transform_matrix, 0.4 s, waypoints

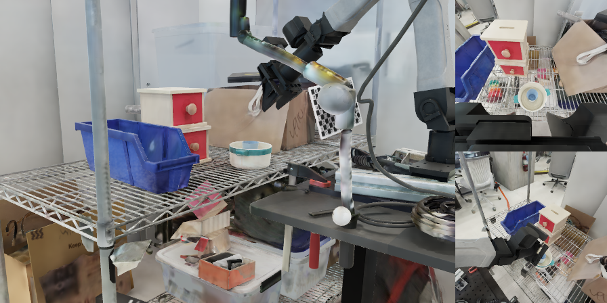R 457 -53 176, 77 5 -64, 8 -100 1, 69. Camera -223 885 283, 66 -73 -20, -74 -67 0
matrix: 0.633 0.078 0.770 0.457 0.057 -0.997 0.054 -0.053 0.772 0.010 -0.636 0.176; gripper: 0.069

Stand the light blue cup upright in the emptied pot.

done
